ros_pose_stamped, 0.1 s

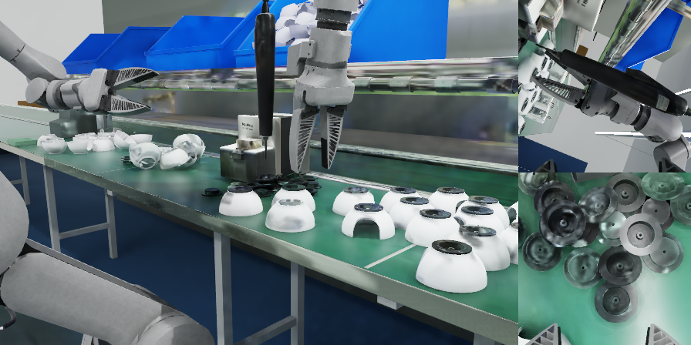R 563 -165 70, 3 19 -98, 98 -19 -1, 61. L 430 188 201, 30 -95 5, 38 17 91, 69. Camera -73 -722 224, 66 73 -20, 74 -67 -1
right_pose: {position: {x: 0.5632, y: -0.1649, z: 0.0698}, orientation: {x: -0.768, y: -0.633, z: -0.072, w: 0.066}}
right_gripper: {position: 0.0605}
left_pose: {position: {x: 0.4299, y: 0.1882, z: 0.2008}, orientation: {x: 0.644, y: 0.249, z: -0.043, w: 0.722}}
left_gripper: {position: 0.0694}

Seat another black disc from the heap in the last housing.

right_pose: {position: {x: 0.5695, y: -0.1578, z: 0.0697}, orientation: {x: -0.773, y: -0.627, z: -0.071, w: 0.060}}
right_gripper: {position: 0.0602}
left_pose: {position: {x: 0.4297, y: 0.1883, z: 0.2006}, orientation: {x: 0.645, y: 0.249, z: -0.043, w: 0.722}}
left_gripper: {position: 0.0698}
